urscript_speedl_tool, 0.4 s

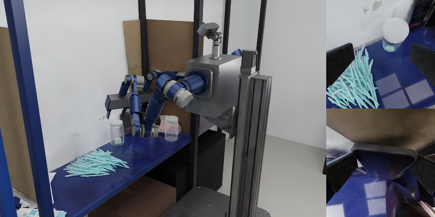R -184 770 2063, -34 89 29, 73 6 68, 81. L -284 674 1732, -32 84 45, 86 6 50, 86. Camera 906, 0 34 94, 100 0 0

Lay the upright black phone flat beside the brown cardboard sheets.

speedl(in_tool([-0.020, -0.118, -0.101, 0.30, 0.12, -0.23]), a=5) # right
rq_move(137) # right
speedl(in_tool([0.000, 0.000, 0.000, 0.00, 0.00, 0.00]), a=5) # left
rq_move(0) # left
